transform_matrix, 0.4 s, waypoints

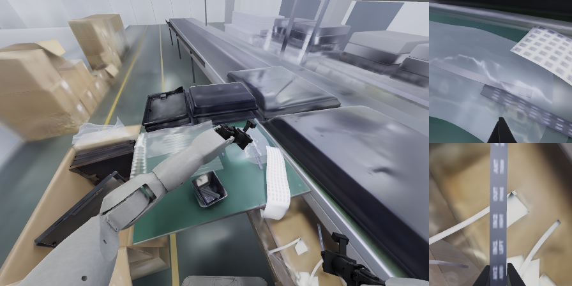R 247 -399 -92, 47 -12 -87, -25 -97 0, 12. L 707 -123 111, 40 -69 -61, -86 -51 1, 0. Base. Camera 158 58 659, 70 1 -72, 1 -100 0
right matrix: 0.847 -0.247 0.470 0.247 -0.218 -0.969 -0.117 -0.399 0.484 -0.004 -0.875 -0.092; gripper: 0.012
left matrix: 0.317 -0.859 0.401 0.707 -0.517 -0.511 -0.687 -0.123 0.795 0.010 -0.606 0.111; gripper: 0.000
base: 0.000 0.000 0.000

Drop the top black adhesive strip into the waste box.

right matrix: 0.844 -0.268 0.465 0.245 -0.233 -0.963 -0.132 -0.402 0.484 0.003 -0.875 -0.105; gripper: 0.036
left matrix: 0.317 -0.860 0.401 0.708 -0.512 -0.511 -0.691 -0.124 0.798 0.014 -0.602 0.115
